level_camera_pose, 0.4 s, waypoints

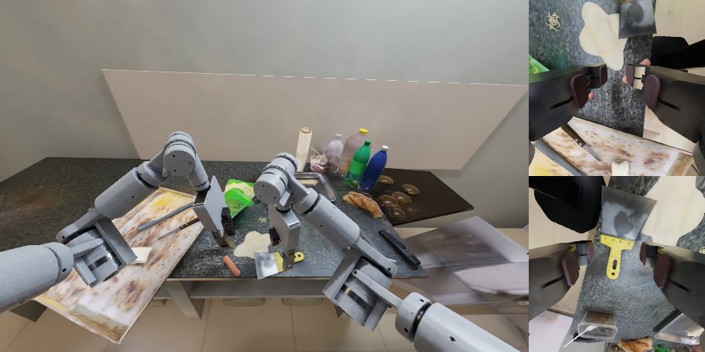R 93 698 399, 6 100 2, -35 0 94, 99. L -117 663 440, 23 97 1, 1 0 -100, 49. Base. Camera 760, 2 60 80, 100 -4 0
R523674350506600502465500594099 L471666360523597501501500400049 B500500500

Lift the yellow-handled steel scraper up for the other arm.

R522675349507600501481500598101 L471666360523597501500500400055
